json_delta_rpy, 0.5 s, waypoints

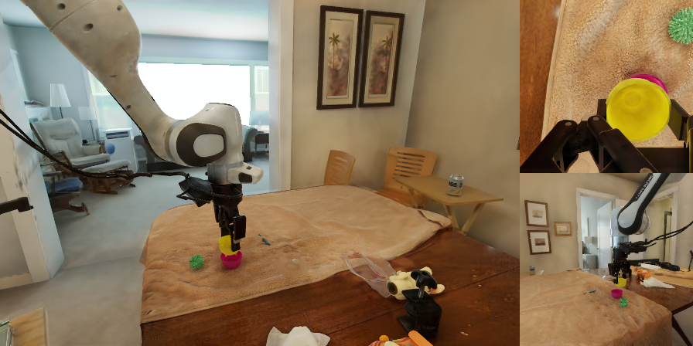R 526 38 93, 1 -2 -100, 16 99 -2, 60. Camera 202 -455 441, 63 73 -27, 75 -66 -1

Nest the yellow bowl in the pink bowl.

{"arm": {"position": {"x": 13.8, "y": 15.4, "z": -3.9}, "rotation": {"roll": 0.8, "pitch": 0.4, "yaw": -0.4}, "grip": 0.22}}
